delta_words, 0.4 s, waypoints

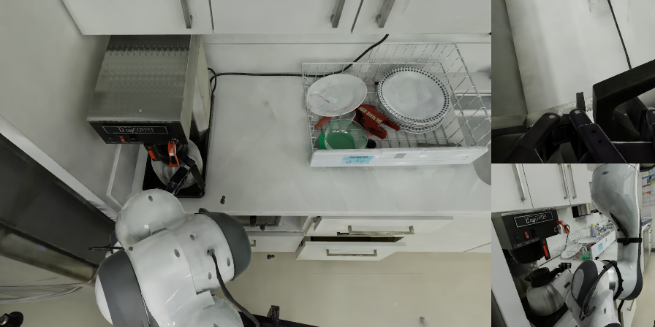R -183 866 438, 52 0 85, -26 95 16, 47. Camera 1023, -1 89 45, 100 1 0

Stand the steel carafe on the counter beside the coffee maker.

R left 2 down 2 tipaway 0 open 1
